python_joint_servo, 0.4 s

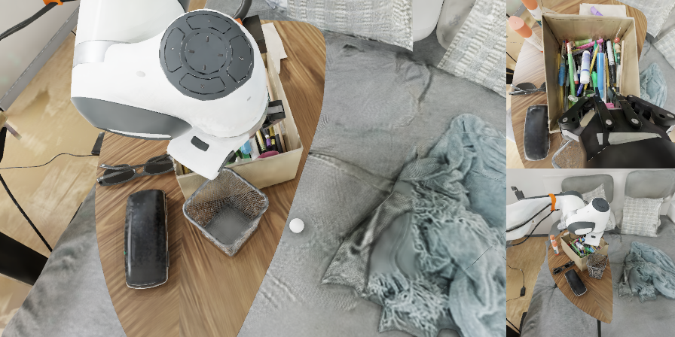R joints 1 49 12 -53 14 102 72, 754 198 100, -4 39 -92, 91 40 13, 27. Camera 846 -137 648, -10 44 -89, 98 21 0
arm.servo_j([0.026, 0.861, 0.201, -0.934, 0.241, 1.776, 1.261])
arm.gripper.move(0.027)

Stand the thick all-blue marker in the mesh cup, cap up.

arm.servo_j([0.027, 0.850, 0.202, -0.985, 0.251, 1.822, 1.259])
arm.gripper.move(0.026)
